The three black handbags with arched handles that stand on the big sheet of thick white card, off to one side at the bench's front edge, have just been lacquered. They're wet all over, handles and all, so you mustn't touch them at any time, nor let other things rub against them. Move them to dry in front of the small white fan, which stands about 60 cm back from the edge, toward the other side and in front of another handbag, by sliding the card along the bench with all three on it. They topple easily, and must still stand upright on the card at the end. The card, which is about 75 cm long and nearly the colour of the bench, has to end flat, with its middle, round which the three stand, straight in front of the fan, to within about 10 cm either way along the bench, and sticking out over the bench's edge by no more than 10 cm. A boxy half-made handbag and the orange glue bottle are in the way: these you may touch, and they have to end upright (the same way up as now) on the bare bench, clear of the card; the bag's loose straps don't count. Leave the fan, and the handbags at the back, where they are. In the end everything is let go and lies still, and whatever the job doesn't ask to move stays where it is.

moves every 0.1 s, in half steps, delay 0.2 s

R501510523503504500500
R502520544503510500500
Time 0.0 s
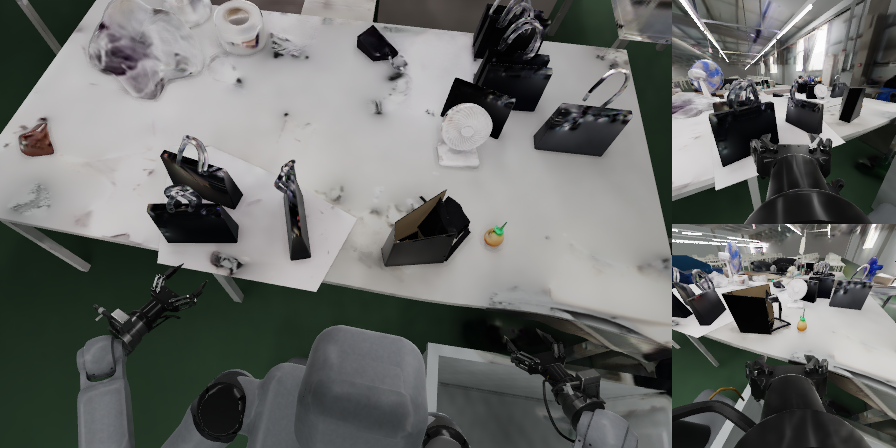C564 R616776307482559579598501521088e588744169 L398779347550530581585500447088e388753200

R496532576506516500500e539496523
R498540600508520500500e555494535
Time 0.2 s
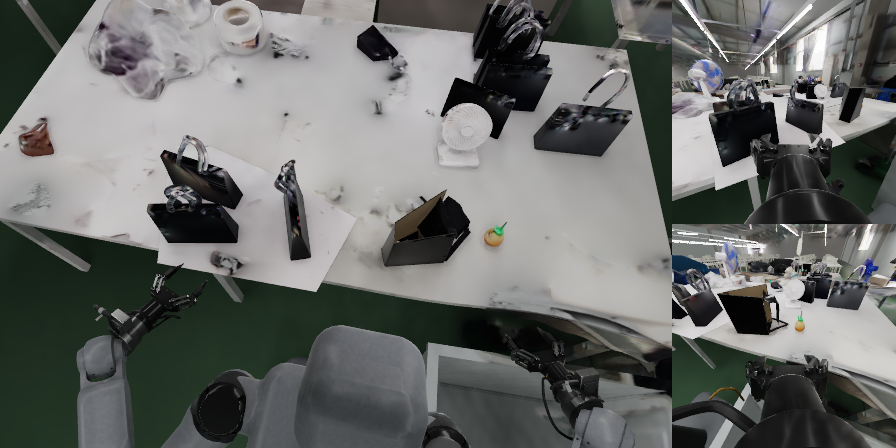C564 R617778311486558580599500517088e590745170 L398779347550530581585500447088e388753200

R491552602507518501500
R494548605508520500500
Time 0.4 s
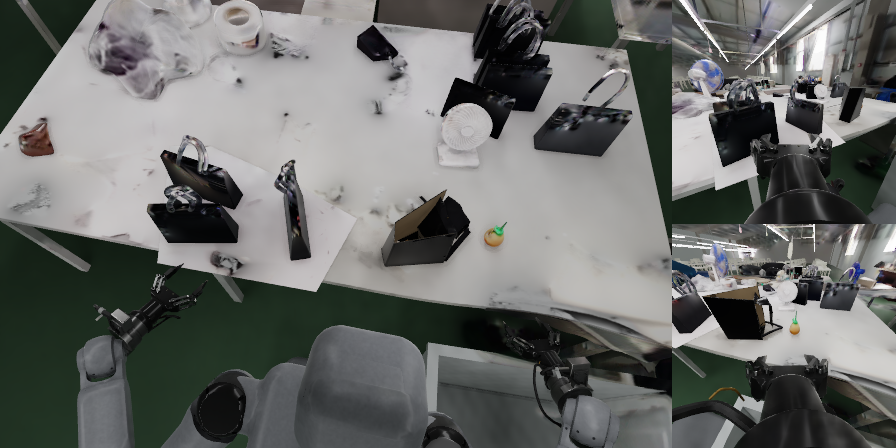C564 R619782322494556583600499508088e594746174 L398779347550530581585500447088e388753200

R494546608508520500500e578502574
R493544609508518500500e588482587
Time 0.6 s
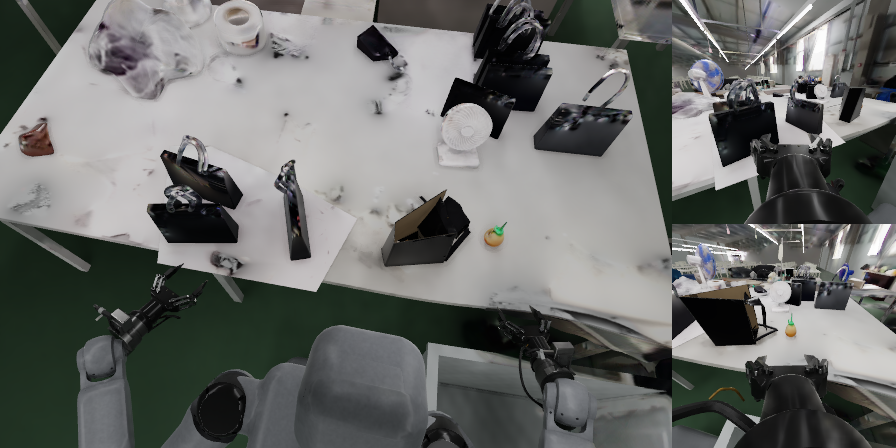C564 R620787332501553585600498499088e601747180 L398779347550530581585500447088e388753200

R498554603506520500500
R501552603507522501500
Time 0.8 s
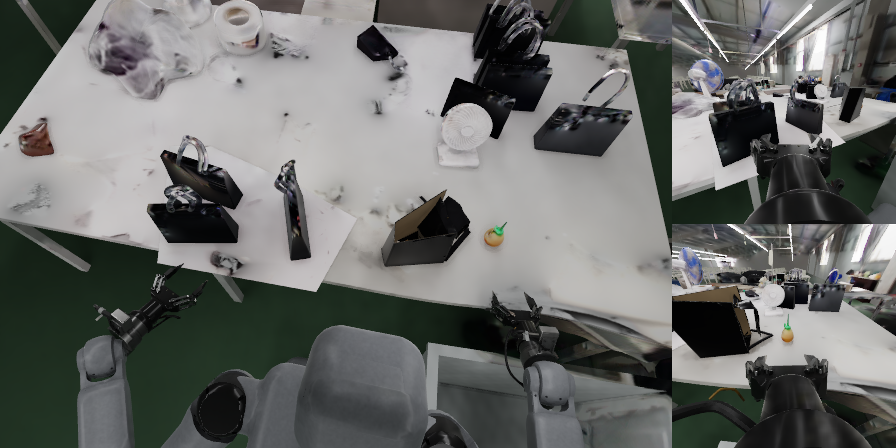C564 R619790342506550586600499494088e607748186 L398779347550530581585500447088e388753200

R503550605507522501500
R496544588504516501500
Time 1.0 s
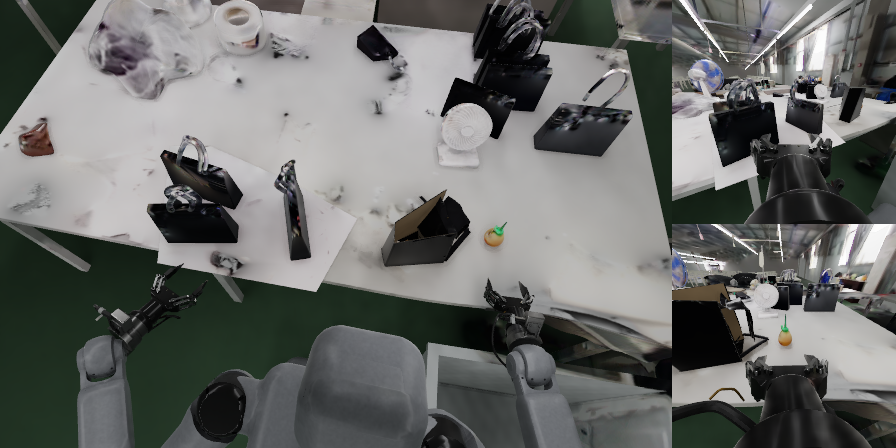C564 R619796355515547587599500483088e619745201 L398779347550530581585500447088e388753200

R507532559501512496500
R514526555504514496500
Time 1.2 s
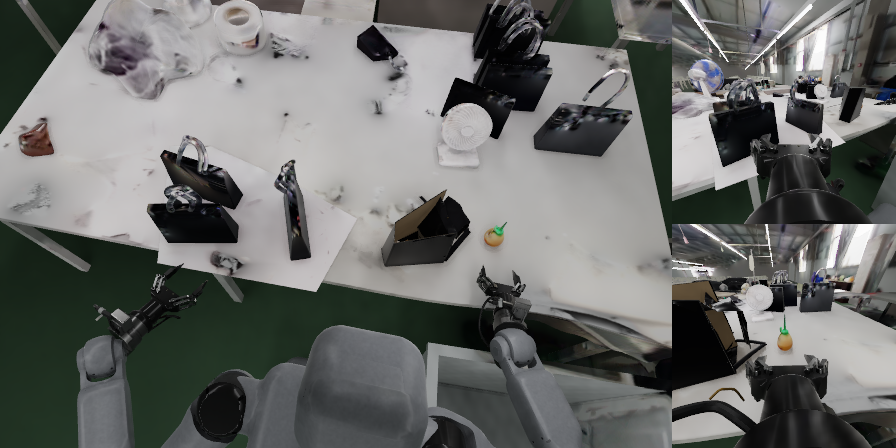C564 R619800363519546587598501478088e624743211 L398779347550530581585500447088e388753200

R507528568506514500500e463642542
R500524561506512503500
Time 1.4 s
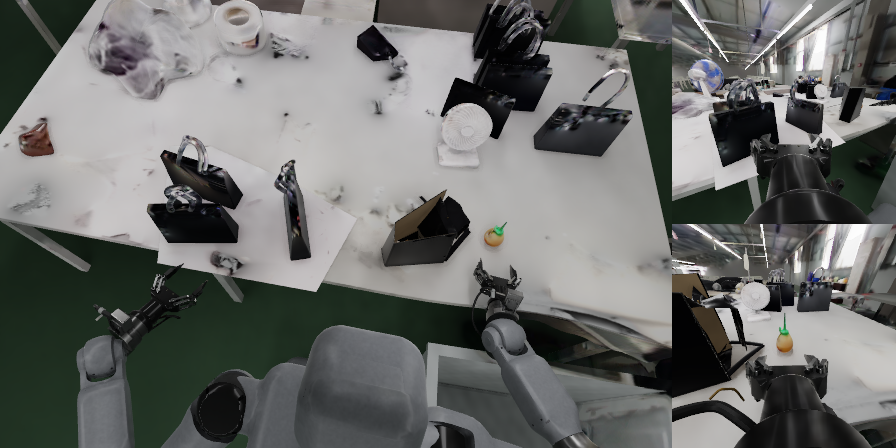C564 R621804370526544586596499472088e626748221 L398779347550530581585500447088e388753200

R505512547504510501500
R506508522
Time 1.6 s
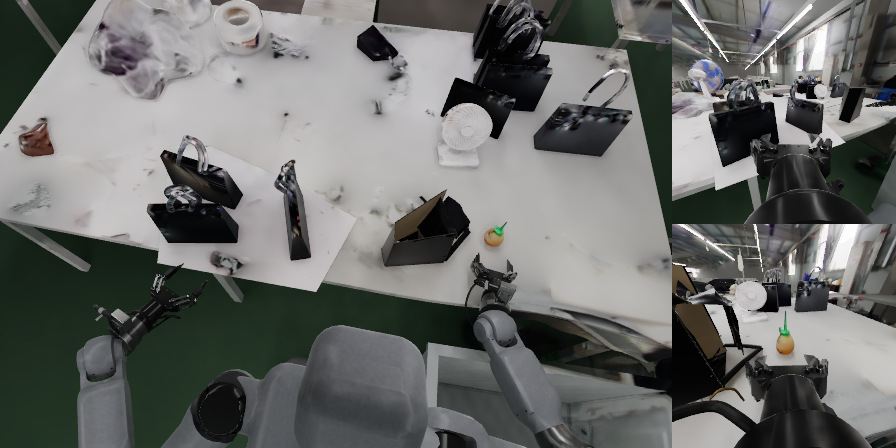C564 R620807377529543586595500468088e622760225 L398779347550530581585500447088e388753200

R503502508
hold
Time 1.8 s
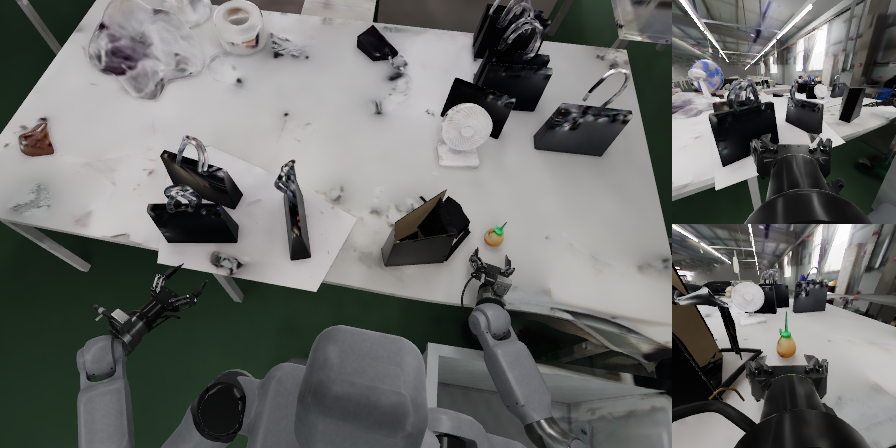C564 R621807379531542585594501466088e621764227 L398779347550530581585500447088e388753200

hold
hold
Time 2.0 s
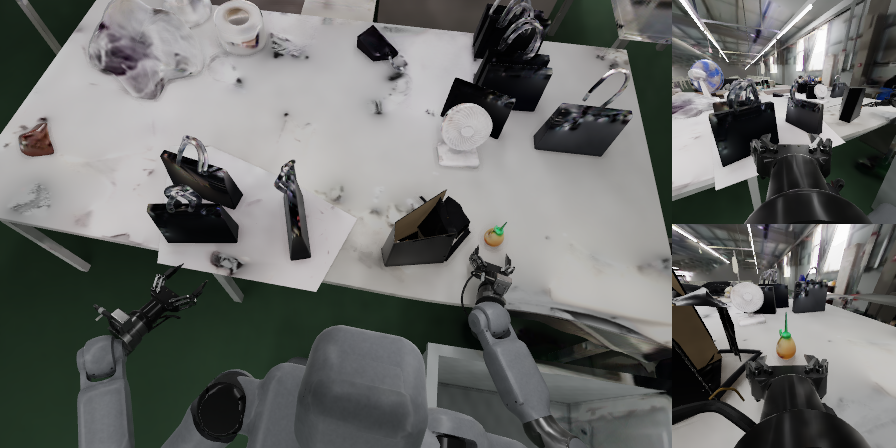C564 R621807380531542585594500466088e621764228 L398779347550530581585500447088e388753200

hold
R510514524
R521524548
R528530557
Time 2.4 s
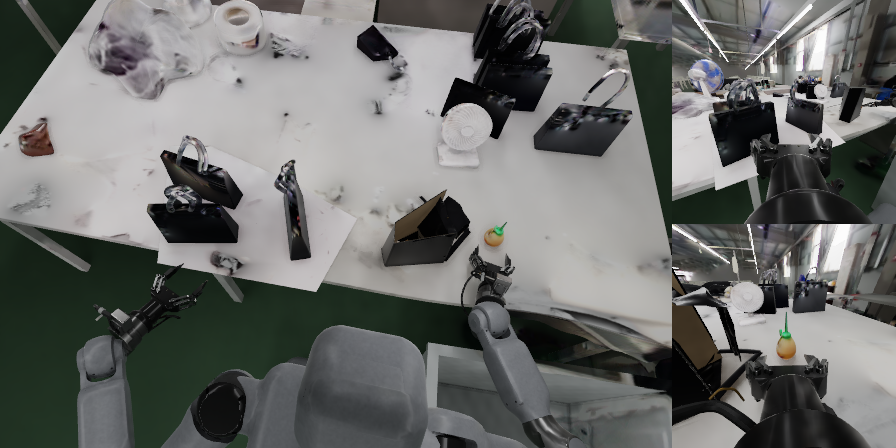C564 R621808381531542585594500466088e620766230 L398779347550530581585500447088e388753200

R531530557
R525526549
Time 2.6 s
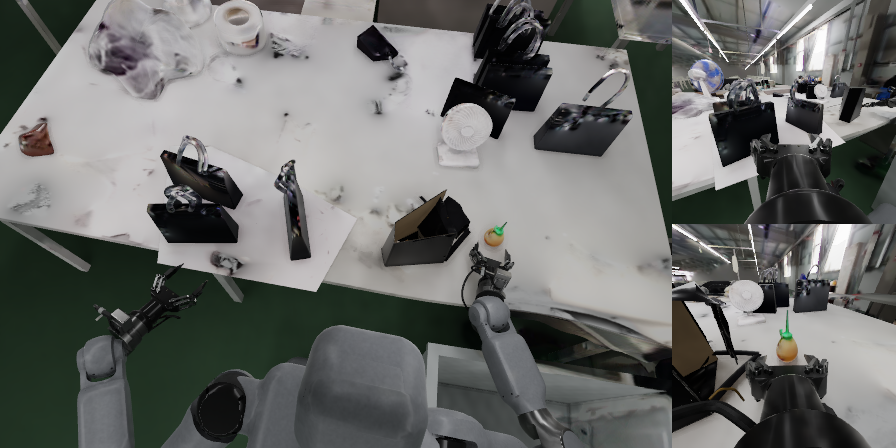C564 R624811387530542585594500466088e618770234 L398779347550530581585500447088e388753200

R522522540e480530536
R518516531e484524526
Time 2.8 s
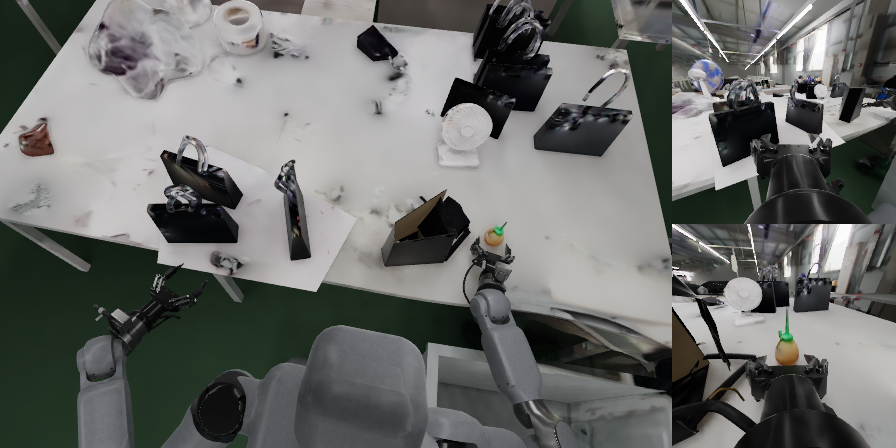C564 R625813392531542585594500466088e617773238 L398779347550530581585500447088e388753200

R515512522
R510504512
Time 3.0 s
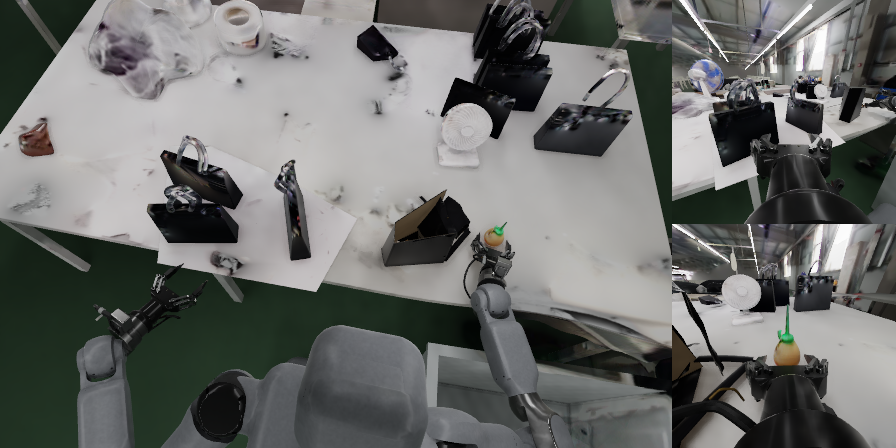C564 R627816395530542585594500466088e615775241 L398779347550530581585500447088e388753200

R500504503
hold
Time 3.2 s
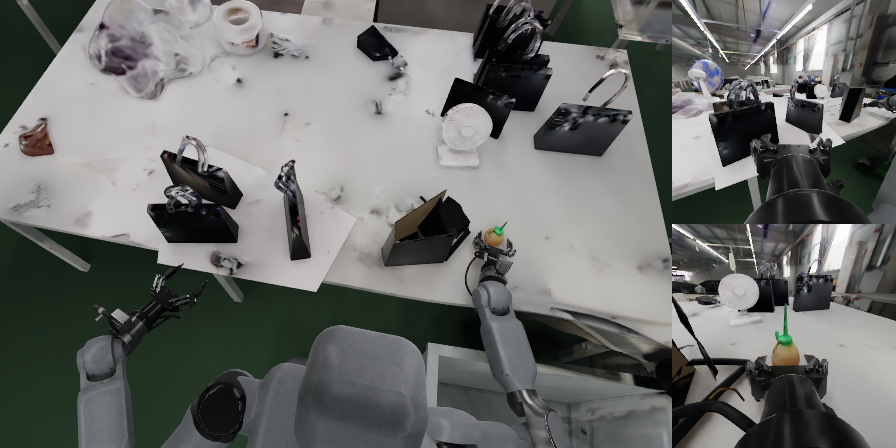C564 R629816398531542585594500466088e614776243 L398779347550530581585500447088e388753200

hold
hold
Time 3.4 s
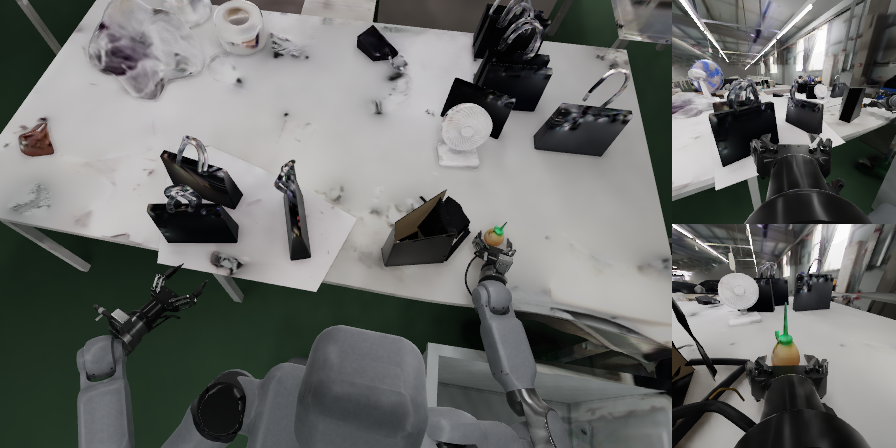C564 R629816398531542585594500466088e614776243 L398779347550530581585500447088e388753200

R500500500500500500460
R500500500500500500460
R500500500500500500460
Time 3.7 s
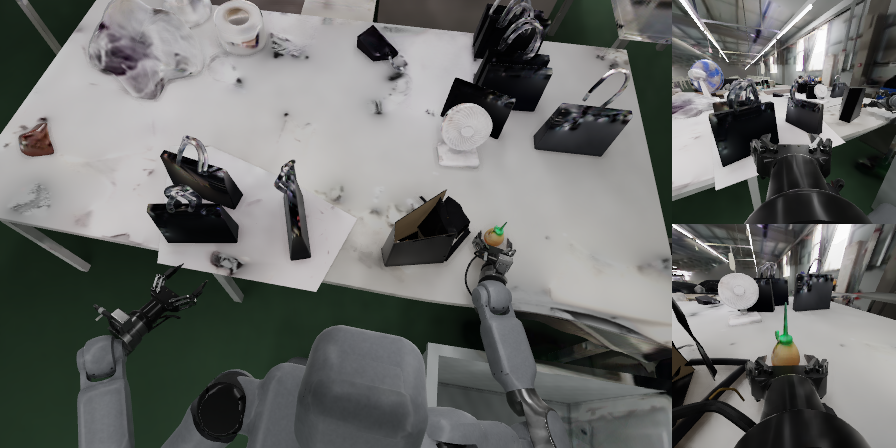C564 R629816398531542585594500466077e614776243 L398779347550530581585500447088e388753200

R500500500500500500460
R500500500500500500460
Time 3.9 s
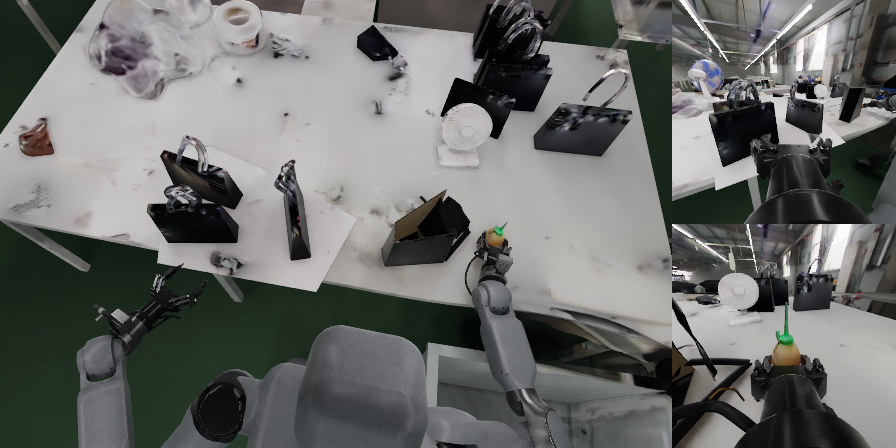C564 R629816398531542585594500466061e614776243 L398779347550530581585500447088e388753200

R500500500500500500460
hold
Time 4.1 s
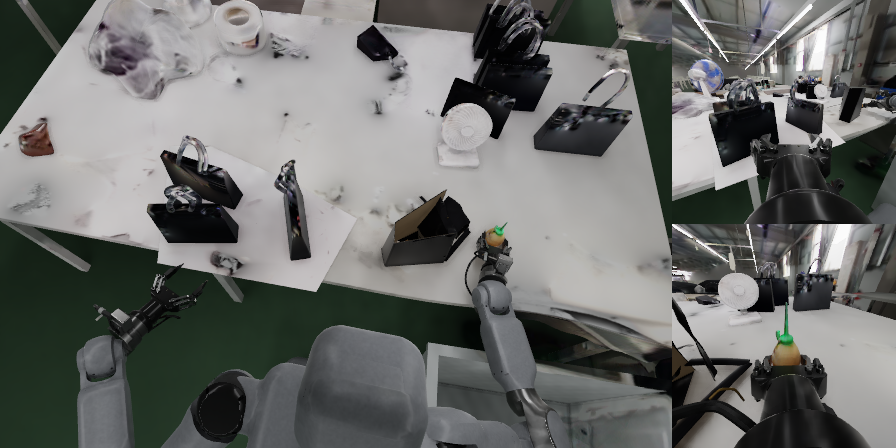C564 R629816398531542585594500466061e614776243 L398779347550530581585500447088e388753200

hold
R501486501
R501472501
R516458521501502499490
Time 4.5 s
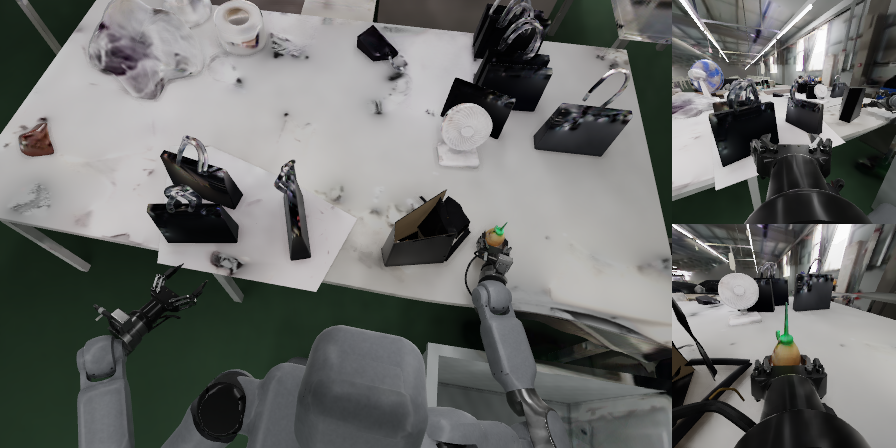C564 R628816397531543585594500466061e614776243 L398779347550530581585500447088e388753200

R531448540504504498490
R551464562503508500490
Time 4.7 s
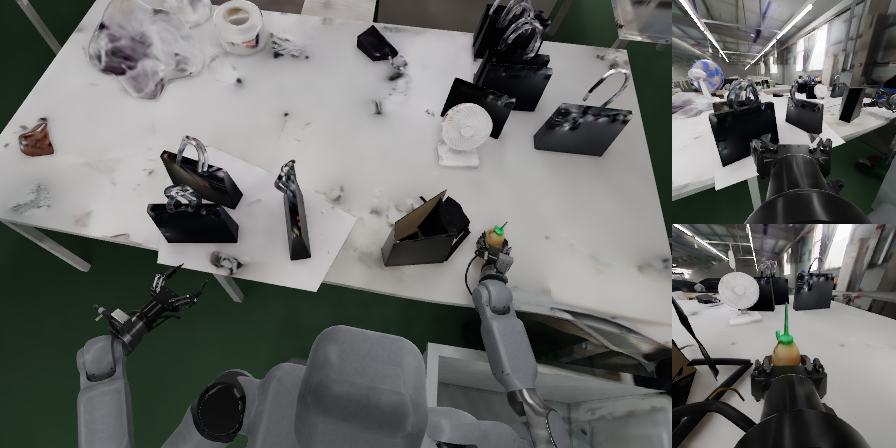C564 R629815398531544585594500466061e615776244 L398779347550530581585500447088e388753200

R563488576500508500490
R570496583500510500490
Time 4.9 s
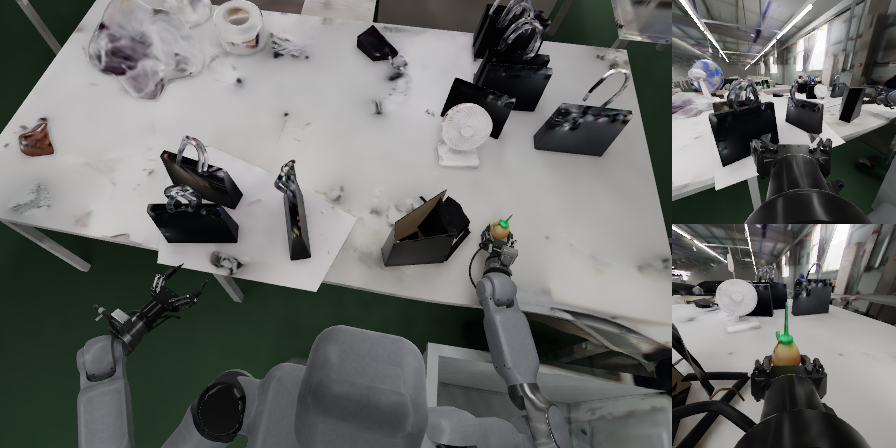C564 R632810403532542585593500464061e614776248 L398779347550530581585500447088e388753200

R574498582500510500490
R573498583500510500490
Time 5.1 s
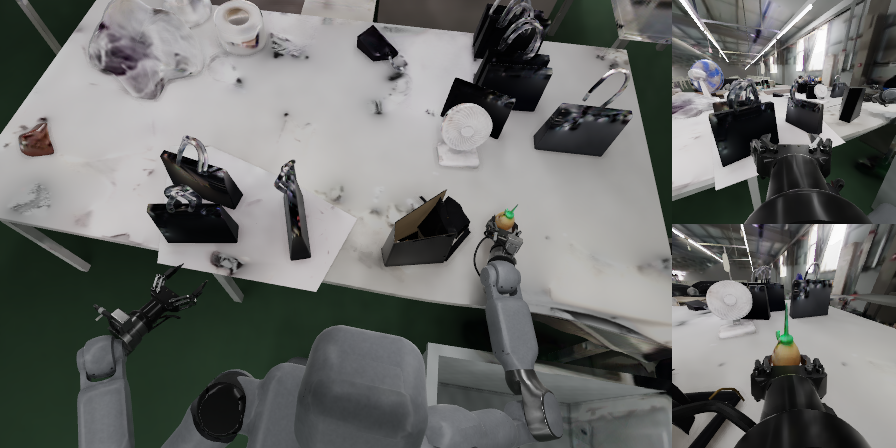C564 R640809413535542583592500461061e612777259 L398779347550530581585500447088e388753200

R576498580500512500490
R567500572501510501490
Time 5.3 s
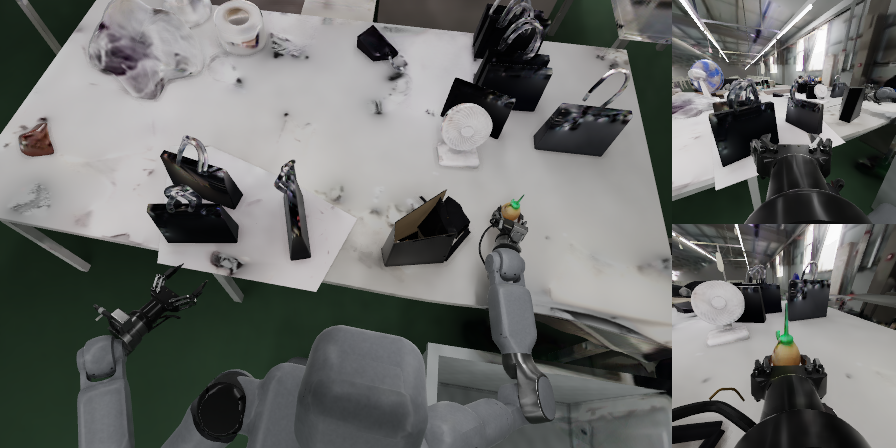C564 R645809420537543583591500459061e610776266 L398779347550530581585500447088e388753200

R560504562500508500490
R548522543499508499490
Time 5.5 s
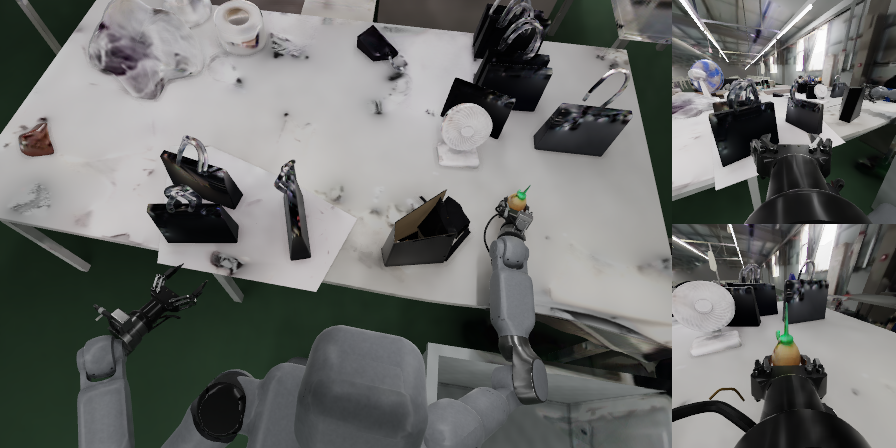C564 R652809430540542582590501456061e606773279 L398779347550530581585500447088e388753200

R533532529
R519538512
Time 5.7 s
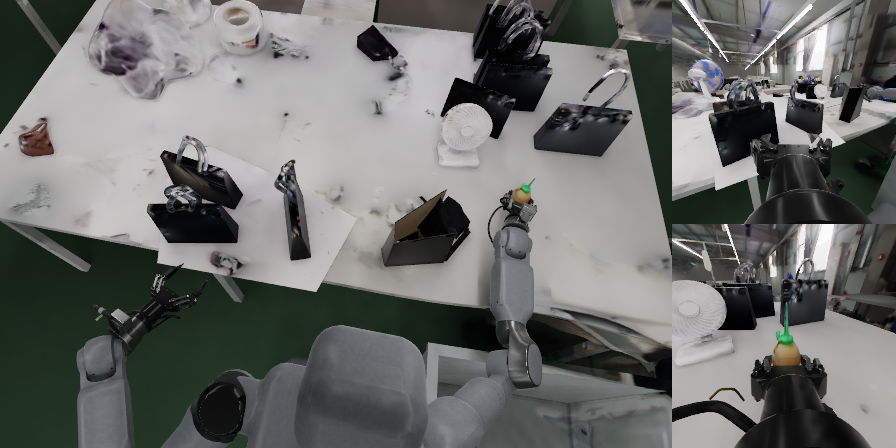C564 R657810435542542581589500454061e603771286 L398779347550530581585500447088e388753200

R513528501
R506512500
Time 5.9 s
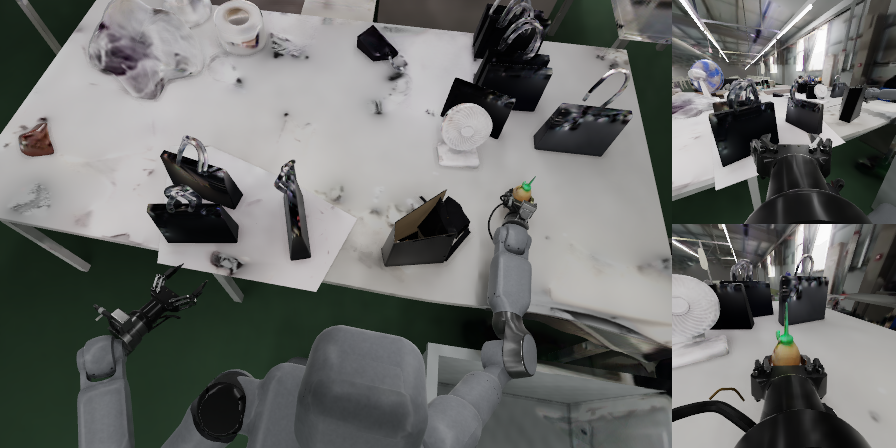C564 R658815437542543580588500453061e601770289 L398779347550530581585500447088e388753200

hold
hold
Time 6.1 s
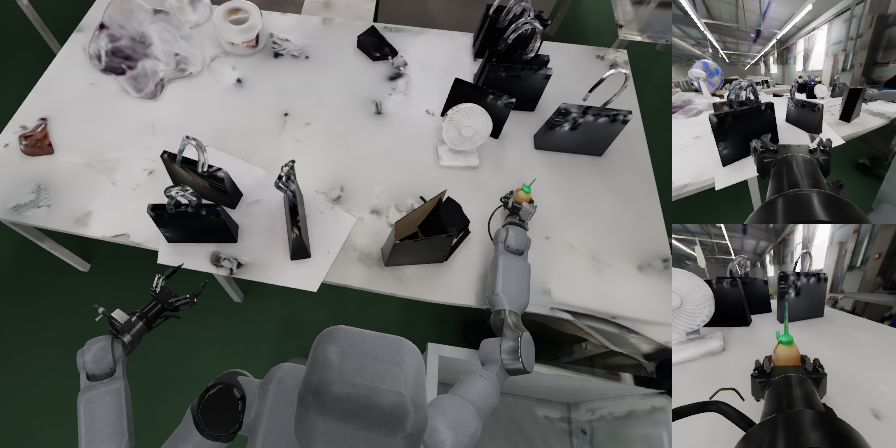C564 R659816437543542580588500453061e601770290 L398779347550530581585500447088e388753200

hold
R500500500500500500524
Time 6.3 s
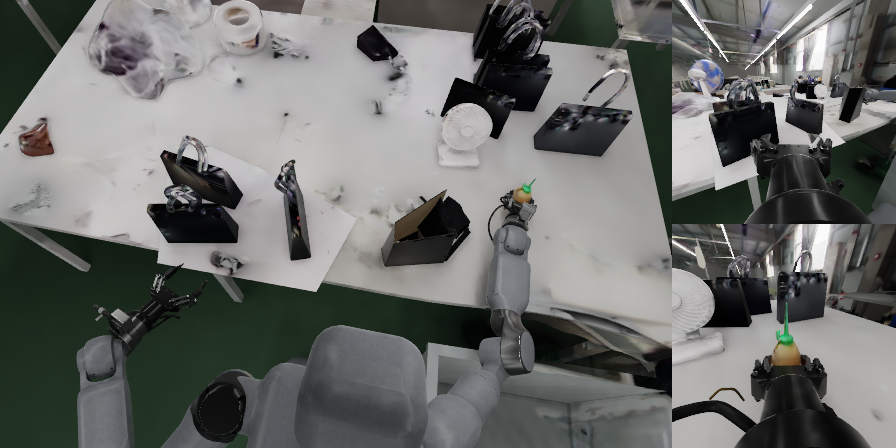C564 R659816437543542580588500453061e601770290 L398779347550530581585500447088e388753200

R499500499500500500524
R499500499500500500521
